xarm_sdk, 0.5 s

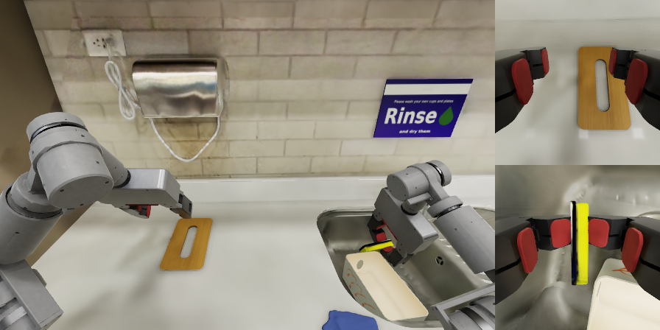R 765 -504 -105, 39 -16 -90, -91 -21 -36, 2. L 710 239 112, 64 -1 -77, -6 -100 -4, 106. Base. Camera 124 -1 556, 90 -1 -44, -2 -100 -1
right.set_servo_cartesian([764.6, -504.2, -105.4, -158.4, -13.3, -82.1])
right.set_gripper_position(16)
left.set_servo_cartesian([710.2, 239.4, 112.0, -177.2, -39.6, -5.3])
left.set_gripper_position(850)
base.move(0.0, 0.0, 0.0)

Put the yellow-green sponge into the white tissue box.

right.set_servo_cartesian([761.0, -491.6, -79.1, -157.4, -14.1, -79.9])
right.set_gripper_position(0)
left.set_servo_cartesian([710.1, 239.5, 112.0, -177.2, -39.6, -5.3])
